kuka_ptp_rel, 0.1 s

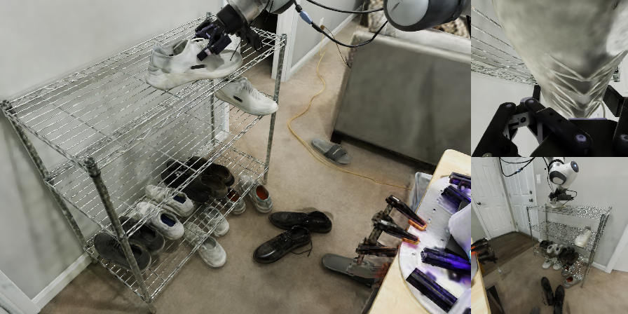R joints -7 53 -5 -62 69 114 -104, 843 41 232, 37 75 -55, -90 44 0, 80. Camera 200 664 647, 44 -58 -69, -78 -62 2

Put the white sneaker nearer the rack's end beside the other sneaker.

PTP_REL {A1 -0.01, A2 -0.04, A3 0.00, A4 -0.05, A5 0.00, A6 -0.01, A7 -0.02}
GRIP(39.0)
